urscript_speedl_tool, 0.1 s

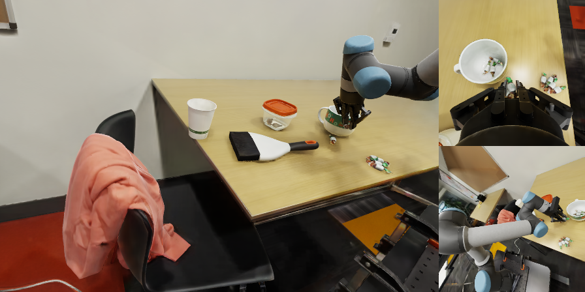R 517 334 841, 39 89 22, 51 -1 -86, 21. Camera 421, 8 51 86, 99 -16 0

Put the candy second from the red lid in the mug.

speedl(in_tool([0.034, -0.009, -0.048, -0.01, -0.47, 0.04]), a=5)
rq_move(255)
